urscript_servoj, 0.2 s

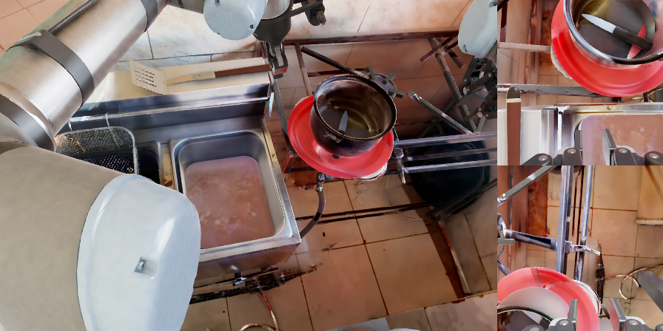R joints -111 -89 -105 -73 92 66, 410 -584 1105, 6 0 -100, -100 -5 -6, 34. L joints -118 -126 -62 -75 78 61, 593 -235 1071, 0 -23 -97, -100 -1 0, 22. Camera 74 -27 1630, 46 -16 -87, -20 -98 7
servoj([-1.9425, -1.5510, -1.8313, -1.2686, 1.6012, 1.1488]) # right
rq_move(157) # right
servoj([-2.0534, -2.2056, -1.0835, -1.3110, 1.3641, 1.0588]) # left
rq_move(190) # left

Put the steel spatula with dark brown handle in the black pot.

rq_move(158) # right
servoj([-1.8311, -2.1764, -1.2363, -1.1525, 1.1247, 1.2427]) # left
rq_move(148) # left
